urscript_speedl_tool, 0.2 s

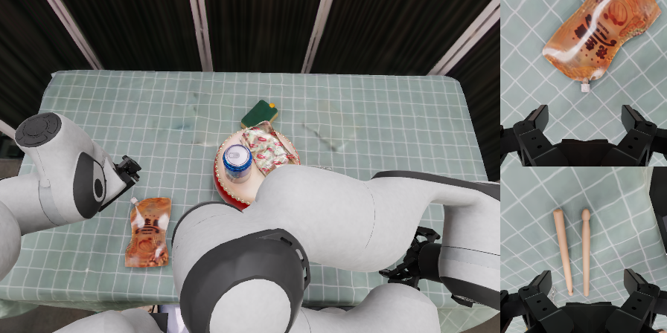R 334 744 71, -35 91 22, -53 1 -85, 85. L -324 745 228, 0 100 1, -72 0 -69, 85. Camera 854, 1 93 36, 100 -1 0

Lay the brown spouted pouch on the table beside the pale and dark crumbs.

speedl(in_tool([0.000, 0.000, 0.000, 0.00, 0.00, 0.00]), a=5) # right
rq_move(0) # right
speedl(in_tool([0.002, 0.000, 0.000, 0.00, 0.00, 0.00]), a=5) # left
rq_move(0) # left
